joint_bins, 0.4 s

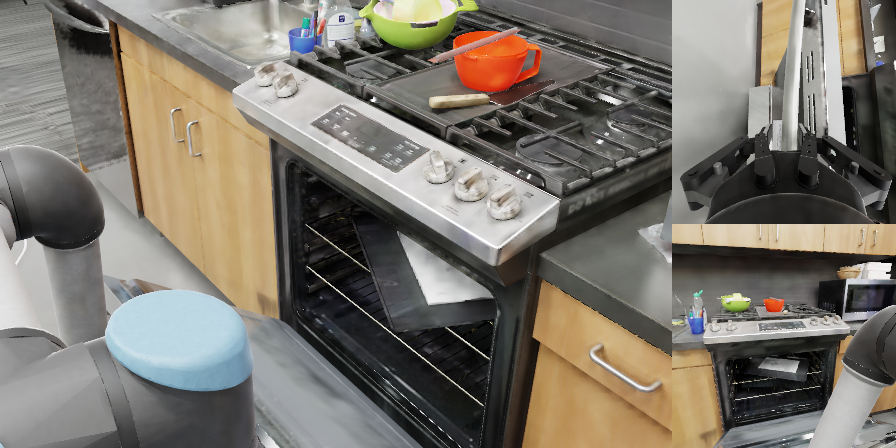R joints -124 0 72 -36 147 129, 395 445 -357, 94 -12 -32, 30 -16 94, 41. Camera -404 -338 649, 77 36 -52, 43 -90 0

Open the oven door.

134 142 113 122 138 122 123
